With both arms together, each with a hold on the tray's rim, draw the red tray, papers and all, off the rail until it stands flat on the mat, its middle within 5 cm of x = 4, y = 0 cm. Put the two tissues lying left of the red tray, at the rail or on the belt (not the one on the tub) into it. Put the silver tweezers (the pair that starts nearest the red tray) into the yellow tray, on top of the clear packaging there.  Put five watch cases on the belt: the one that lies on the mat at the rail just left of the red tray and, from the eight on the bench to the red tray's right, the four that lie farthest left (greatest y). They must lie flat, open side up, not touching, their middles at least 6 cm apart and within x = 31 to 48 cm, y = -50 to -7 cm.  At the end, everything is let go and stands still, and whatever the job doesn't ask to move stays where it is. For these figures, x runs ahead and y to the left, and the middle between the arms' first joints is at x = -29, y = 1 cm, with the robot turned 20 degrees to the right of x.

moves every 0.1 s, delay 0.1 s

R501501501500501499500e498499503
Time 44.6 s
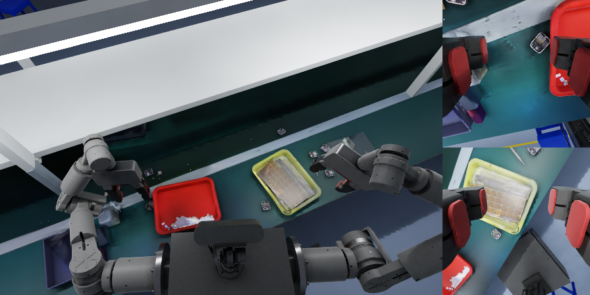C557 R603748373500595531577520439106e659665304 L390791371500600498600500502106e354727341

R505504504499503496500e492494511 L501499502
R510508509497506493500e484490523 L501499502
R512512514497508489500e475488535
R511516517497509487500e467490545
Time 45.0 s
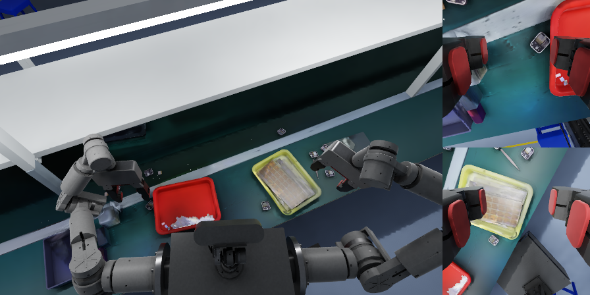C557 R606751376509595529573514433106e653662311 L390791370500600498600500502106e354727341

R505519521497509486500e458496553
R497524522498509485500e450504560
R486532522500507485500e442515565
R473538519501505487500e437528563
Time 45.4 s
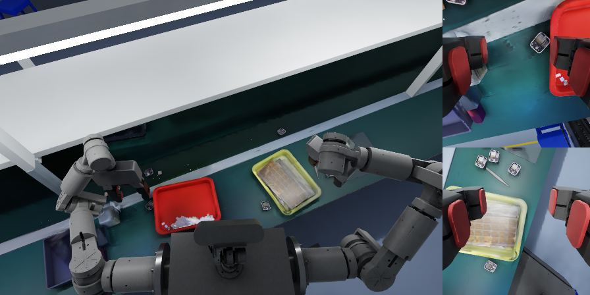C557 R606760385532592524563498422106e634663333 L390791370500600498600500502106e354727341

R461543515502504489500e433539557
R450551506502503492500e429550550
R440555496502502496500e430558539
R435553487503501498500e433559525
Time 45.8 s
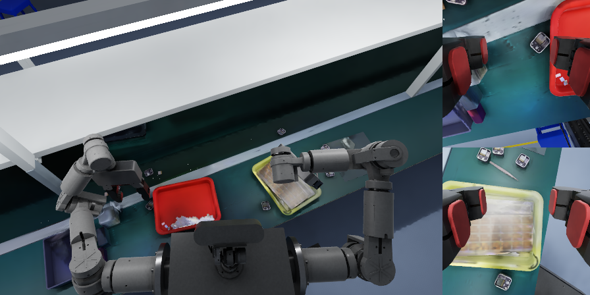C557 R589779390546586524556493418106e606679354 L390791370500600498600500502106e354727341

R434551476502501501500e437559514
R435546468502500503500e444555504
R442538466501501504500e451548496
R452529467500501504500e461538493
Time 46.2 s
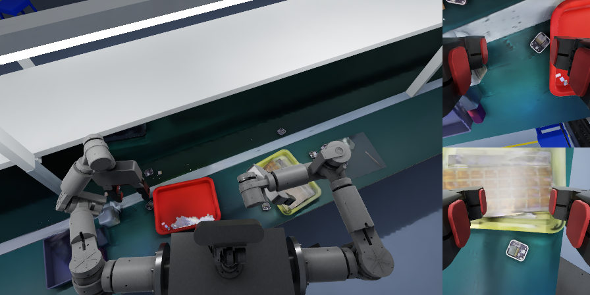C557 R563800379544586526554498416106e582702359 L390791370500600498600500502106e354727341

R464520473500501503500e471527492
R479510483e484515494
R491503492e494505498
R497500498
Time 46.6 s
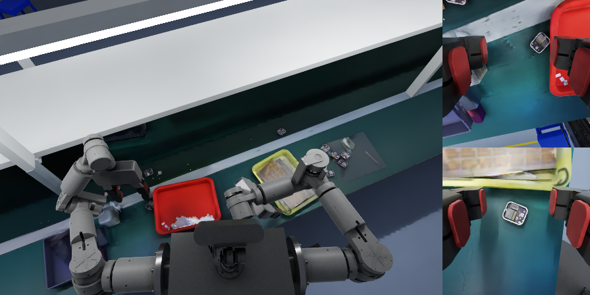C557 R551808369542587525552499415106e571713356 L390791370500600498600500502106e354727341

hold
R499499499
R499499499
R498499499
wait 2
R498507499e501503500
R495519499e498510499
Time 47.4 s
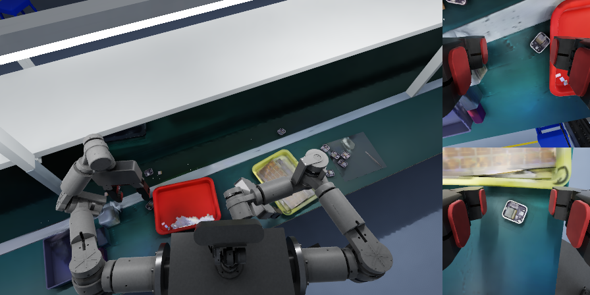C557 R551808369542587525552499415106e570714356 L390791370500600498600500502106e354727341

R494521500e497511498
R496510500e500505500
R499502499
hold
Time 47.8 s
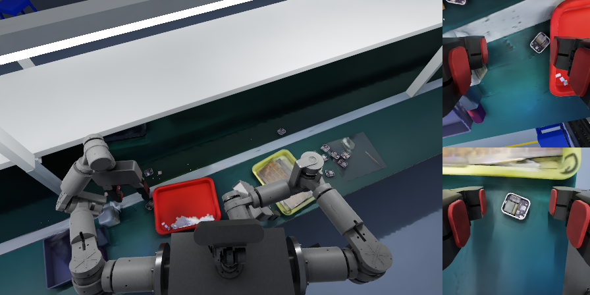C557 R549814368542587525552499415106e569716355 L390791370500600498600500502106e354727341

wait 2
R499501501500500501500
R499502501
hold
R500501500
R500502500
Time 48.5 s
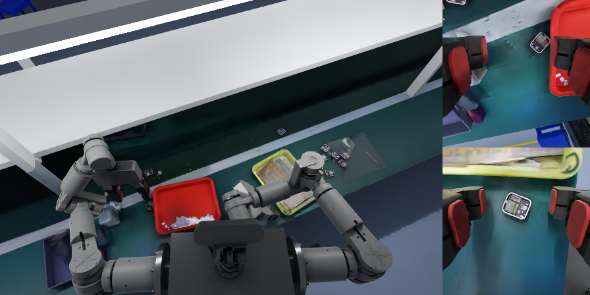C557 R549814369542587525552500415106e569716355 L390791370500600498600500502106e354727341

R500503500
R500503500
R500502500
R500502500
R500502500
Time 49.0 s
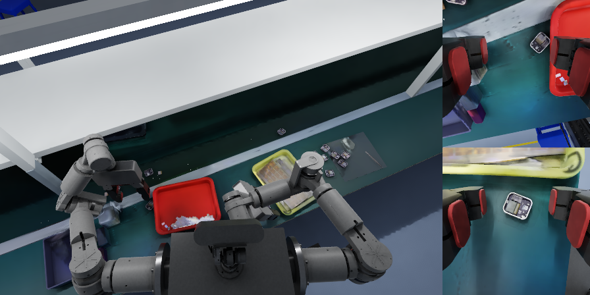C557 R549815369541587525552500415106e569717355 L390791370500600498600500502106e354727341

R500503500
R500503500
R499502500
R500500500
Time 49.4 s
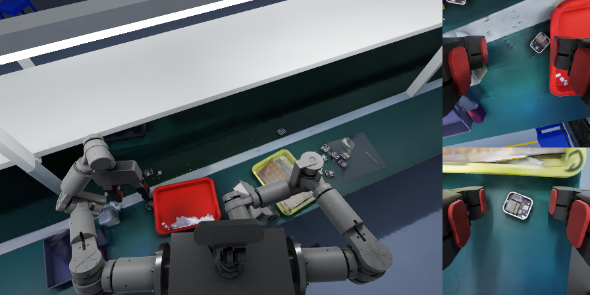C557 R549816369541587525552500415106e569717355 L390791370500600498600500502106e354727341

hold
R499500500
R499499500
R499498499
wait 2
R501500500500500500492
R502500499500500500492
R501500499500500500484
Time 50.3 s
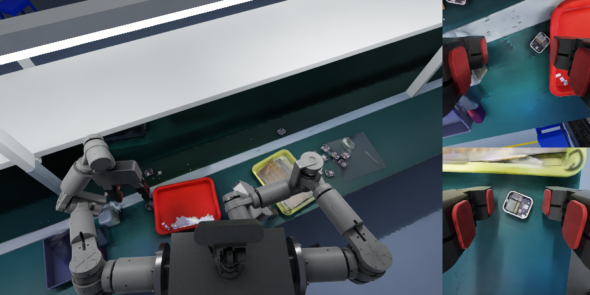C557 R549816369541588525552500415095e569717355 L390791370500600498600500502106e354727341

R500501500500500500484
R500501500500500500484
R500502500500500500484
R500502500500500500484
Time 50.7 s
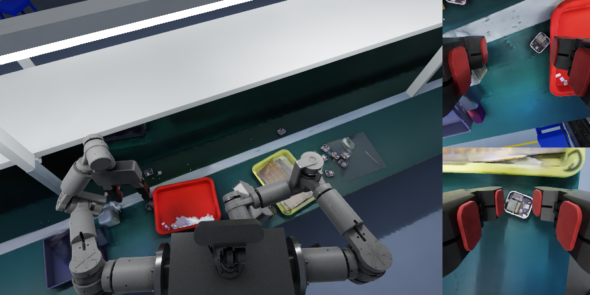C557 R549815369541588525552500415054e569717355 L390791370500600498600500502106e354727341

R500502500500500500484
R500502500500500500485
R500501500500500500489
R500496500500501500491
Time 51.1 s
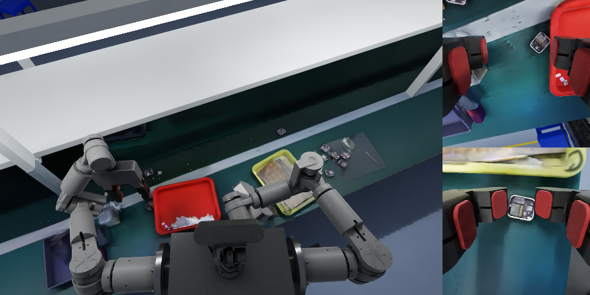C557 R549816369541587526553500415024e569717355 L390791370500600498600500502106e354727341

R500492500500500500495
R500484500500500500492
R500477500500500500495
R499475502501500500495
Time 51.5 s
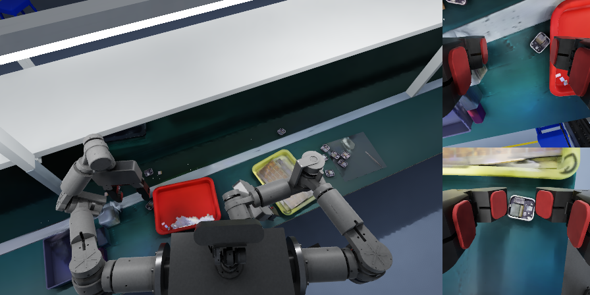C557 R549812368541588525552500415022e569715355 L390791370500600498600500502106e354727341

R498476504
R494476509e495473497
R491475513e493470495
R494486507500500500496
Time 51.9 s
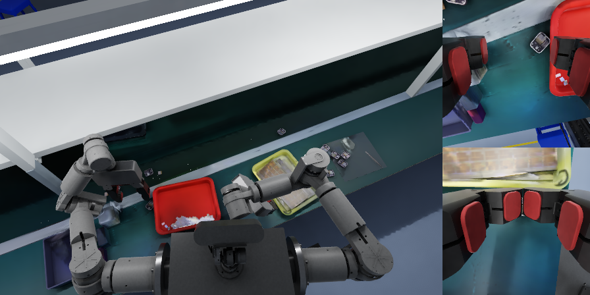C557 R547801371541587526552500415002e568707355 L390791370500600498600500502106e354727341

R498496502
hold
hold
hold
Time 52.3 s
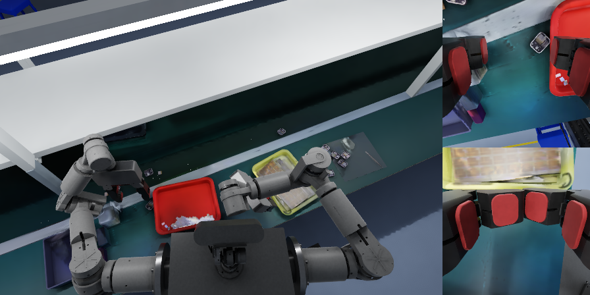C557 R546798373541587526552501414000e567704354 L390791370500600498600500502106e354727341

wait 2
R501504499500500500540
R503507498500500500540
R504509498500500500540
R504510498500500500540
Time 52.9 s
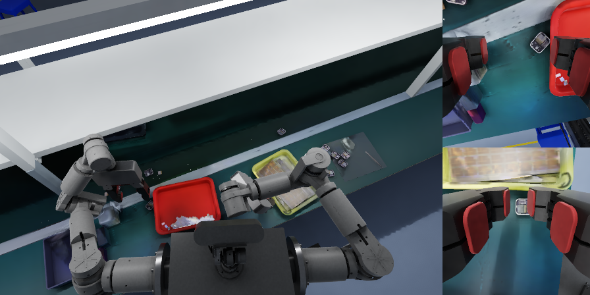C557 R547800372541587526552501414040e567705354 L390791370500600498600500502106e354727341

R503509498500500500540e503498501
R503508499500500500531e503497501
R502505499500500500537
R502504499500500500508
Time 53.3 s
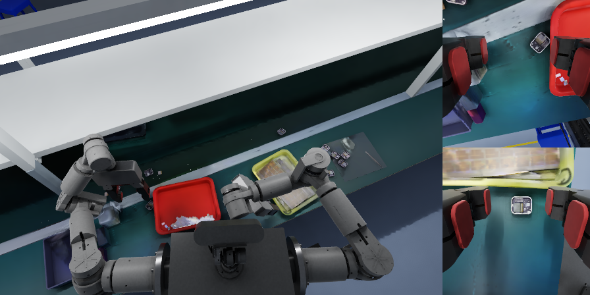C557 R548804371541587525552500415103e569705355 L390791370500600498600500502106e354727341

R502505499
R502506499
R502505499
R502505499
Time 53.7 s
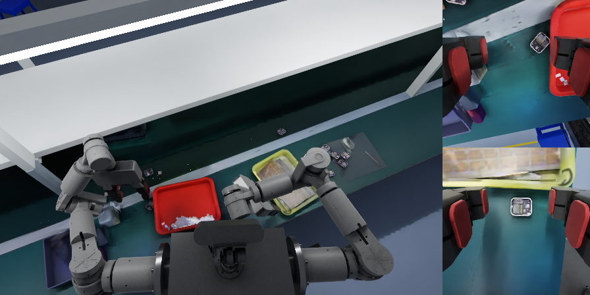C557 R549805371541587526552500415106e569706355 L390791370500600498600500502106e354727341

R501504499
R501504499
R501504499
R501503500
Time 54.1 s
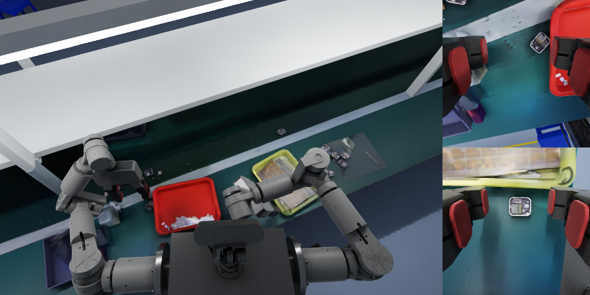C557 R549807370541587526552500415106e570707356 L390791370500600498600500502106e354727341

R501502500
R501502499
R501502499
R501502500
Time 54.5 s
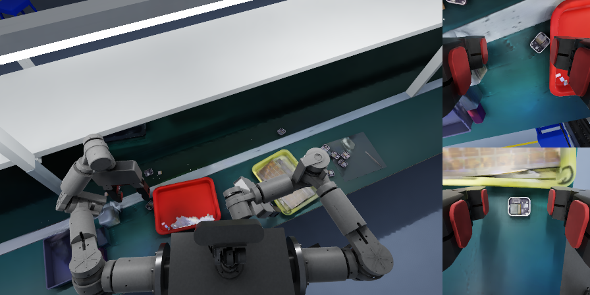C557 R550808370541587526552500415106e570707356 L390791370500600498600500502106e354727341

R501502500
R501503500
R501503500
R501502500
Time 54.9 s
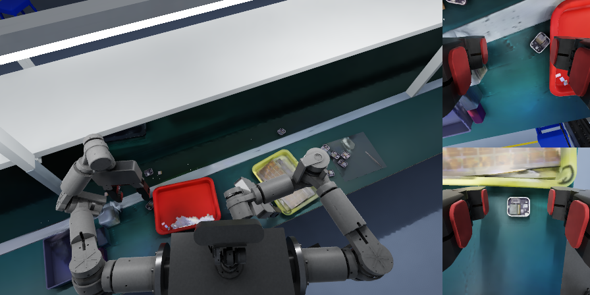C557 R550809370542587526552500415106e570708356 L390791370500600498600500502106e354727341

R500502499e501507501
R500502499e501508501
R501502500
R501502500
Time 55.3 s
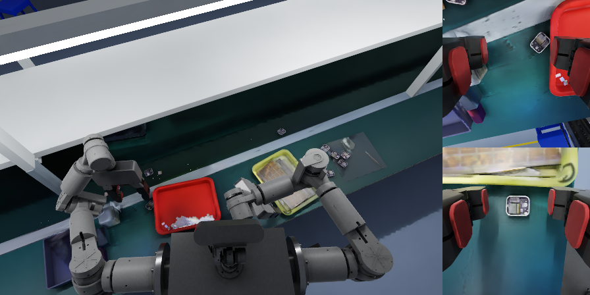C557 R550810370541587526552500415106e571710356 L390791370500600498600500502106e354727341

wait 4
R501501500
R501502500
R500502500
R500502500
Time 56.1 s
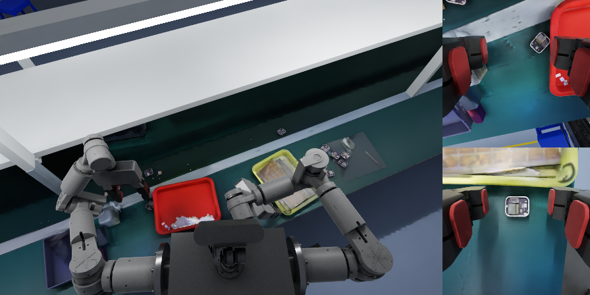C557 R551811370541587526552500415106e571711356 L390791370500600498600500502106e354727341

R501503500
R500503499
R500502499
R500502500
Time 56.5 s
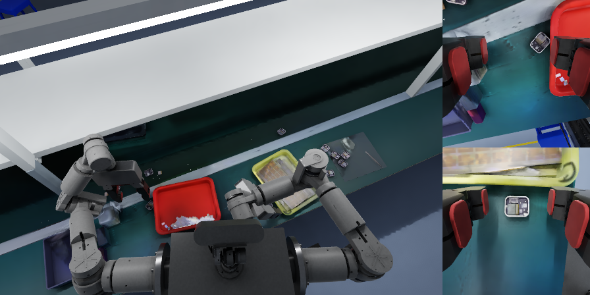C557 R551812370542587526552500414106e571711356 L390791370500600498600500502106e354727341

R500502500
R500500500
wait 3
R499501499
R499501499
R498500499
R500500500
R500500500
hold
hold
R500501500
R499502499
R499502499
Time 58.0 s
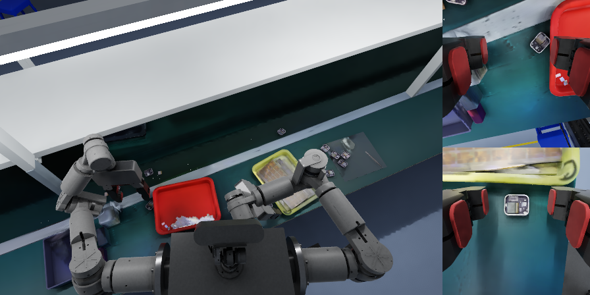C557 R551813369541587526552500415106e571712356 L390791370500600498600500502106e354727341

R499502499
R499502499500501500500
hold
R500501500
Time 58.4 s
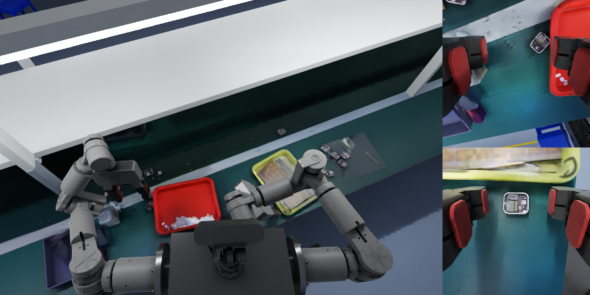C557 R550813369542587526552500414106e570712356 L390791370500600498600500502106e354727341

R501502500
R501502501
R501502501e501507500
R501502501e501508500
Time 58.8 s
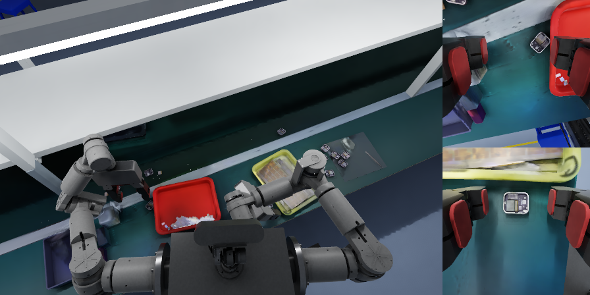C557 R550814369541587526552501414106e570713356 L390791370500600498600500502106e354727341

R501502500
R501502500
R502502501
R501501501
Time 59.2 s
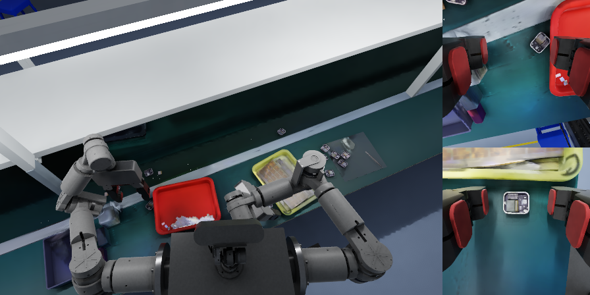C557 R551815369541587525551501414106e571715356 L390791370500600498600500502106e354727341

R500502500
R500502500
R500502500
R500503500
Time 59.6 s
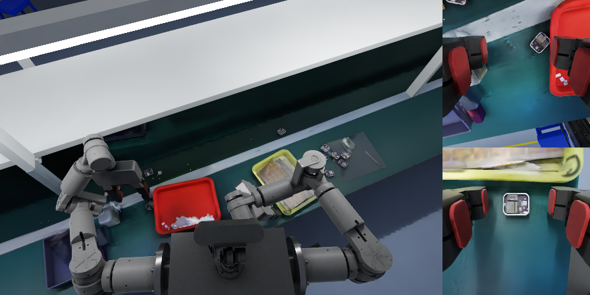C557 R551815369542587525551501414106e571715356 L390791370500600498600500502106e354727341

R500500500
R500500500
hold
R500500500
R499499499
R499498499
hold
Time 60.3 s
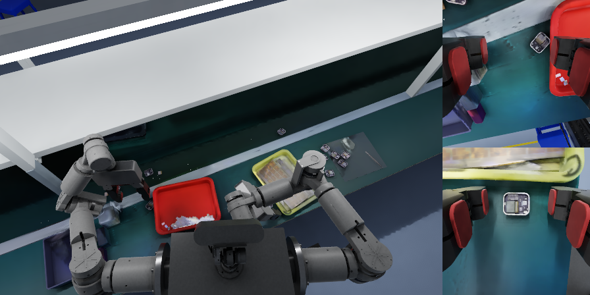C557 R551816369542587526552501414106e571715356 L390791370500600498600500502106e354727341

R501499501500500500492
R501499501500500500492
R501500500500500500484
R500501500500500500484
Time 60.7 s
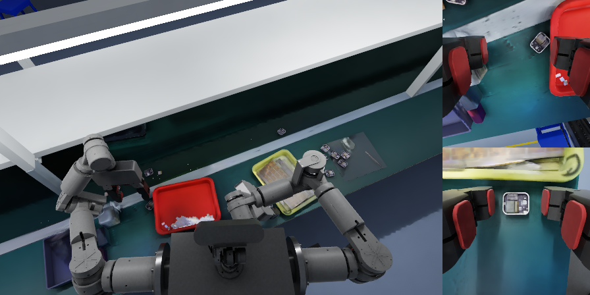C557 R551816369541587525551500414074e571715356 L390791370500600498600500502106e354727341

R500502500500500500484
R500502500499500500484
R500502500499500500484
R500502500500500500484
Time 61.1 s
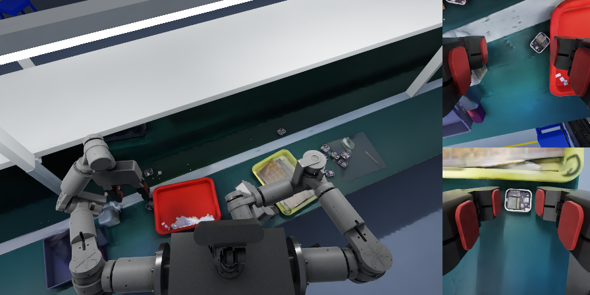C557 R551816369541588525552500415053e571715356 L390791370500600497600500502106e354727341

R500502500500500500484
R500501500500500500484
R499497499500500500488
R499493499500500499490e497501499
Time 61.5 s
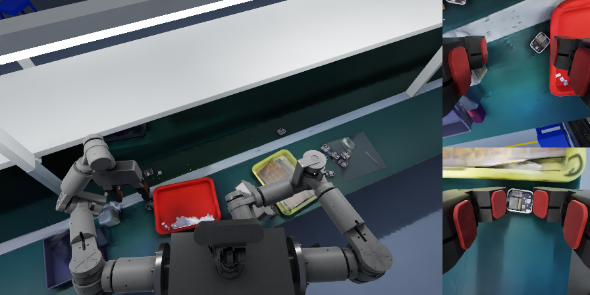C557 R551816369541588525552500415024e571715356 L390791370500600497600500502106e354727341

R496489498500500500492e495498498
R495486497500500500493
R495483498500500500495
R495481499
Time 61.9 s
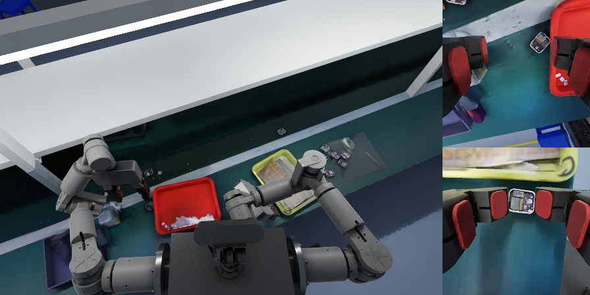C557 R549812368541588525552500415021e570714356 L390791370500600497600500502106e354727341

R495481502
R495481504
R497489503e496485498
R499497501e498490499
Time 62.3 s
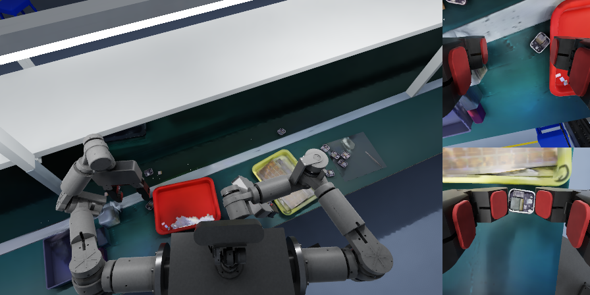C557 R547804369541588525552500414021e568710355 L390791370500600497600500502106e354727341

hold
hold
hold
R499501502e500499500
R497501507499497500492e502494500
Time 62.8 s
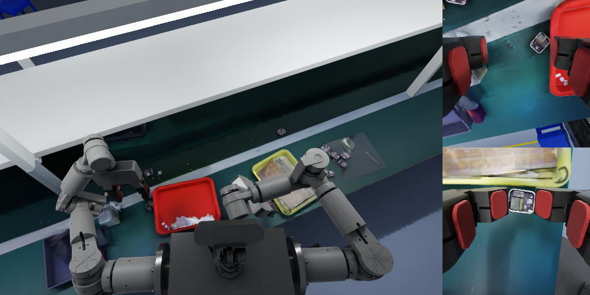C557 R547803369541588525552500414021e568707355 L390791370500600497600500502106e354727341

R494500515498492501492e506487501
R491498522497489502492e509481502
R489496529497487502492e511476501
R486494534498485503492e511473500
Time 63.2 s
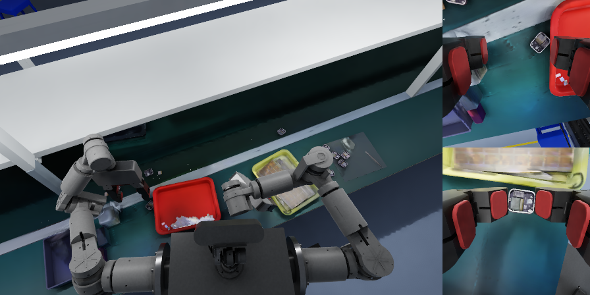C557 R543803376537589527563498422021e570701355 L390791370500600497600500502106e354727341

R485490538499484503492e513471498
R484486541500484503492e513471497
R484483541500484503492e512473496
R485481539501485503492e512474495
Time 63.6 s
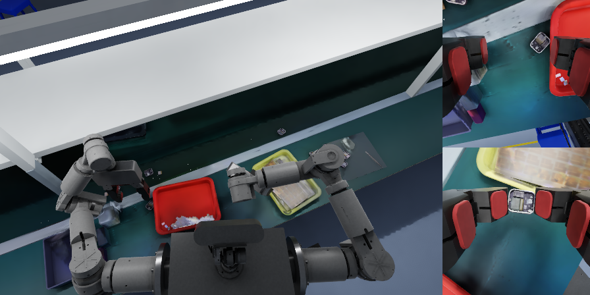C557 R536799392526591532580499440021e575689355 L390791370500600497600500502106e354727341

R487480535503487503492e511477494
R490483527503490502492e508483495
R494490515501495501492e503491497
R498496506e500497499
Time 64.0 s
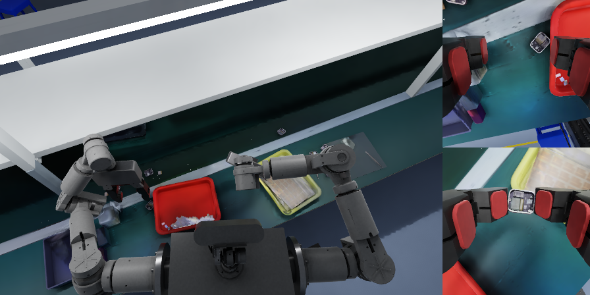C557 R531791404517591539589503454021e580681353 L390791370500600497600500502106e354727341

hold
hold
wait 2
R496502504500498500492e499502501
R484508514501494501492e498509504
